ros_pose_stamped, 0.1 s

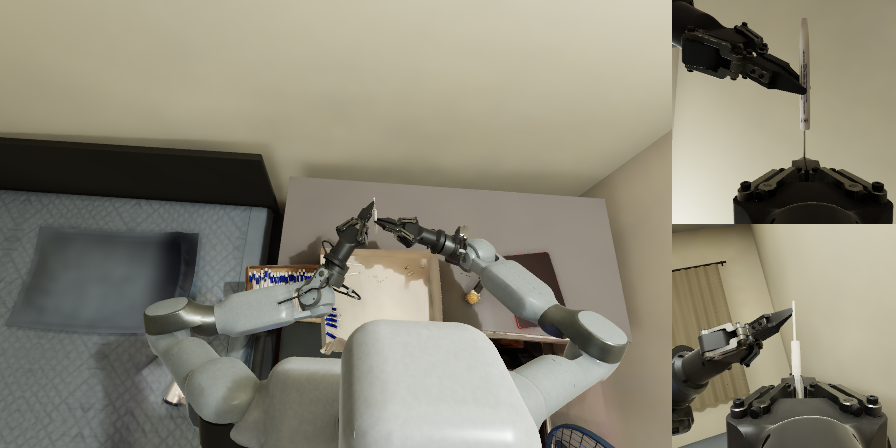R 467 -62 302, 23 96 17, 95 -19 -24, 9. L 483 -42 381, 84 -51 20, 54 80 -26, 1. Camera 68 44 1289, 36 1 -93, 4 -100 1
right_pose: {position: {x: 0.4669, y: -0.0624, z: 0.3019}, orientation: {x: -0.550, y: -0.333, z: -0.539, w: 0.545}}
right_gripper: {position: 0.0088}
left_pose: {position: {x: 0.4828, y: -0.0417, z: 0.3812}, orientation: {x: 0.085, y: 0.627, z: -0.308, w: 0.711}}
left_gripper: {position: 0.0014}

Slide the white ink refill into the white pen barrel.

right_pose: {position: {x: 0.4668, y: -0.0624, z: 0.3017}, orientation: {x: -0.549, y: -0.333, z: -0.539, w: 0.545}}
right_gripper: {position: 0.0000}
left_pose: {position: {x: 0.4820, y: -0.0414, z: 0.3733}, orientation: {x: 0.082, y: 0.629, z: -0.306, w: 0.710}}
left_gripper: {position: 0.0000}
